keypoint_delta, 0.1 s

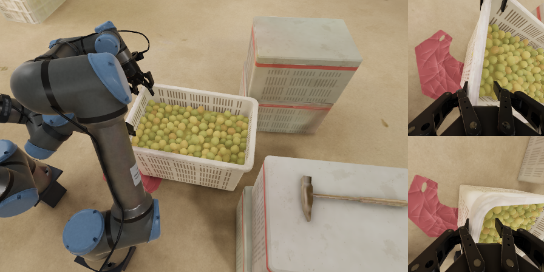R -254 791 775, 39 88 -27, 92 -40 0, 57. L -299 785 554, 37 86 36, 92 -39 0, 56. Camera 1073, 0 82 57, 100 0 0

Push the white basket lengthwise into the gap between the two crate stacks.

R500501500506497499498500499 L501500500501499500501499500
